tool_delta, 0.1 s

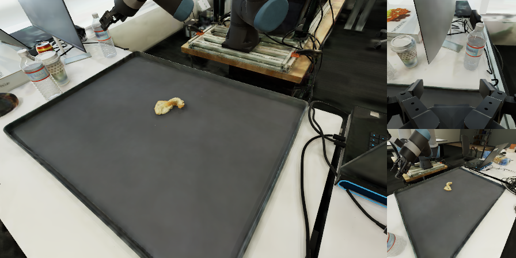R -314 245 782, -70 58 41, 50 0 87, 85. Camera 454, -5 73 68, 100 7 0

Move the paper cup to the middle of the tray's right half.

R522446466500501500500
